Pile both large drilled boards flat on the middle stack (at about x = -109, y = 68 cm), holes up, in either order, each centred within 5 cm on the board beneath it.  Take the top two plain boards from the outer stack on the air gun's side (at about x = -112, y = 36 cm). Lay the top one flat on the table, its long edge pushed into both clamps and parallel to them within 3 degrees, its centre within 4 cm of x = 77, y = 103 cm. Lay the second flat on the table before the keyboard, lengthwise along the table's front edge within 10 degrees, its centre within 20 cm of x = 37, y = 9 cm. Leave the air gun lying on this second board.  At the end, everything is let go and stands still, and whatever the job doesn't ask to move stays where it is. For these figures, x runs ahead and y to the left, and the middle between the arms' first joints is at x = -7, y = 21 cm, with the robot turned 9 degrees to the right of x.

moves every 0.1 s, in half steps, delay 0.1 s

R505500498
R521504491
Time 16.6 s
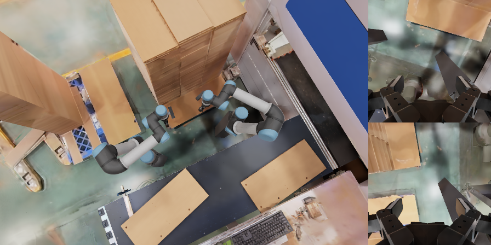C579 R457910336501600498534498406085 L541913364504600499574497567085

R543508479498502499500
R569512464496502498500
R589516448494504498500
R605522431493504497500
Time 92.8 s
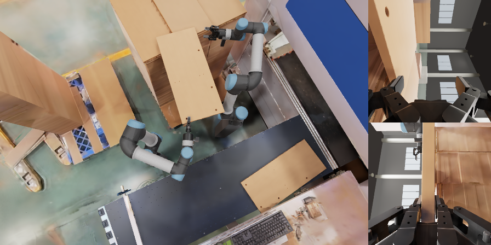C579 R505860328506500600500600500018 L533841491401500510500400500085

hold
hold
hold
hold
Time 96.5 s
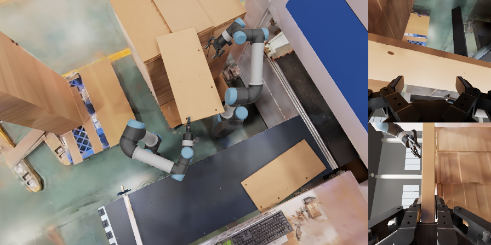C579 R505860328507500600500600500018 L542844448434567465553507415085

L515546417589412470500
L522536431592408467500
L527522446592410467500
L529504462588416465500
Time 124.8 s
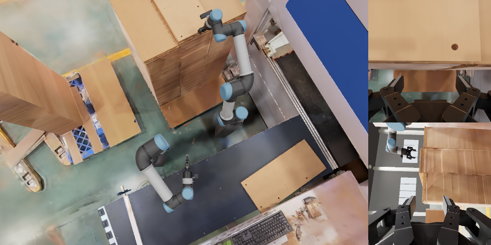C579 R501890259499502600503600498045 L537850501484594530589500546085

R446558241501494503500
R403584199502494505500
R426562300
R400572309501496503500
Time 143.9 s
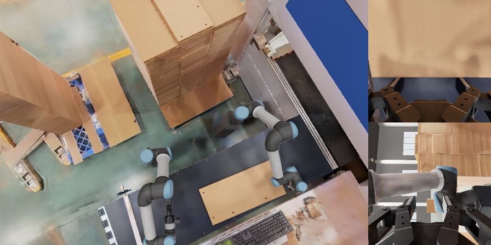C579 R464918177493500600500600500045 L724981203503600502465499594085

L459492483
L465492485498504499500
L465492485
L463492485
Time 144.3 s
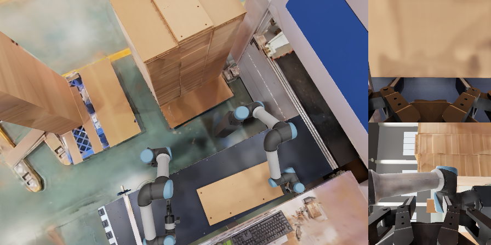C579 R464918177493500600500600500045 L718981200503600502466499594085

L459492483
L459494485
L459492485499504502500
L459494485
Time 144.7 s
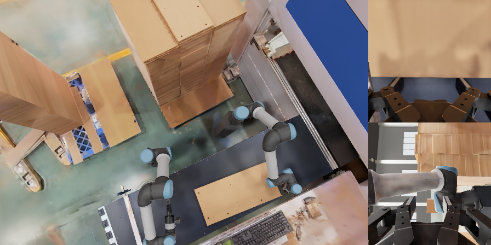C579 R464918177493500600500600500045 L713981198504600502466500594085

L457494484
L463492485
L465492485
L464492487498504499500
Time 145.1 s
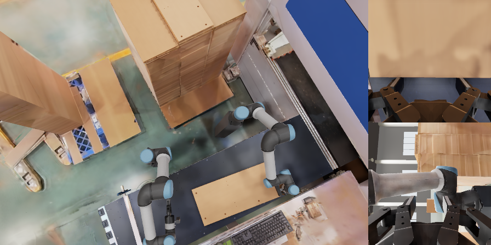C579 R464918177493500600500600500045 L707981196503600502467499594085

L459492485
L457492484
L459492485
L459492485
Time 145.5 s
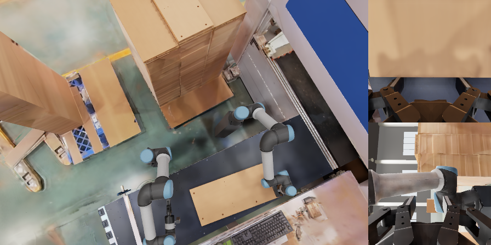C579 R464918177493500600500600500045 L702981194503600502468500595085

L459492485500504500500
L464494487
L463494489
L462494486
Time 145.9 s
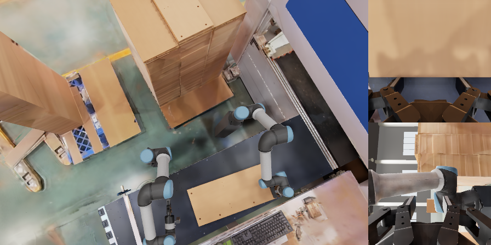C579 R464918177493500600500600500045 L697981192504600502470499595085

L458492487
L458492487497504501500
L458492487
L459494485
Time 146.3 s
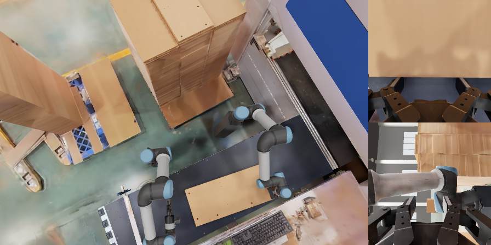C579 R464918177493500600500600500045 L691981191504600502470500595085

L459494485
L463494489500502500500
L463494489
L461494490500504500500
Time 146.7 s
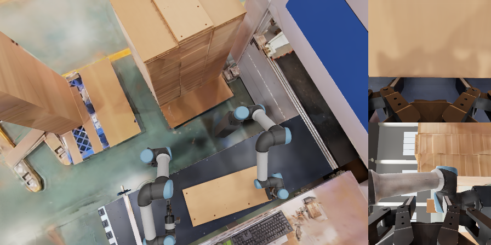C579 R464918177493500600500600500045 L686981189504600502471500596085

L458492487
L458494487
L458494487
L458494487499504502500
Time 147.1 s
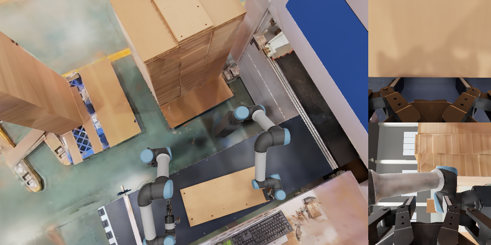C579 R464918177493500600500600500045 L681981187504600502472499596085

L457494489
L463494491
L481486494
L500478500
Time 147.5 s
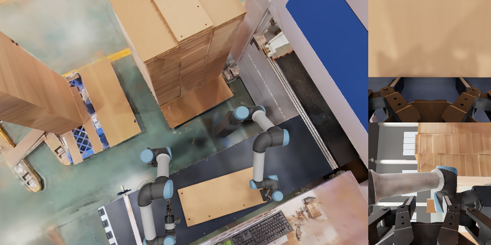C579 R464918177493500600500600500045 L675981186503600502473499596085

L510432502
L512392503
L506408500
L501456498
